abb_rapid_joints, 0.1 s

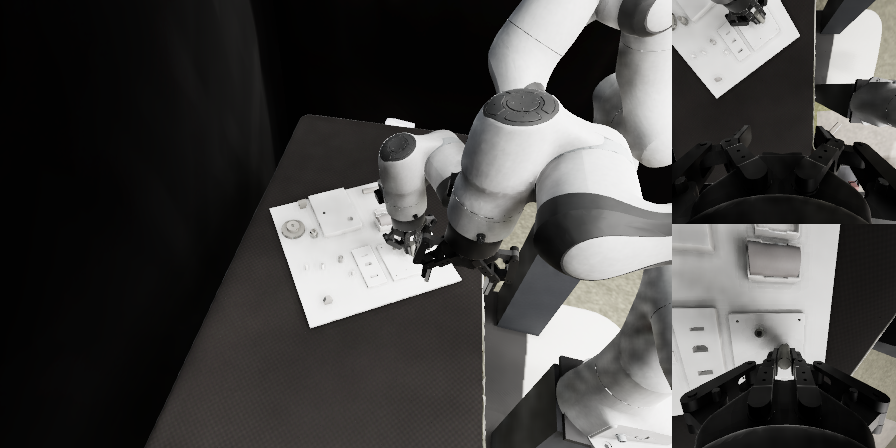R joints 20 19 10 -131 -5 137 44, 408 -9 51, -19 -10 -98, -80 -56 22, 15. L joints 0 -41 1 -154 0 113 45, 329 251 306, 0 -1 -100, -100 -1 0, 85. Camera 407 676 890, 18 -63 -75, -96 -27 0
T_ROB_R: MoveAbsJ [19.6,19.3,10.5,-131.1,-4.7,137.4,43.7], vmax, fine, tool0;
T_ROB_R: g_MoveTo 15.2;
T_ROB_L: MoveAbsJ [0.1,-41.2,0.5,-153.6,-0.3,112.6,44.9], vmax, fine, tool0;
T_ROB_L: g_MoveTo 84.9;

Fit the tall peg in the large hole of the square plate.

T_ROB_R: MoveAbsJ [19.6,19.7,10.4,-131.2,-4.8,138.4,43.7], vmax, fine, tool0;
T_ROB_R: g_MoveTo 0.4;
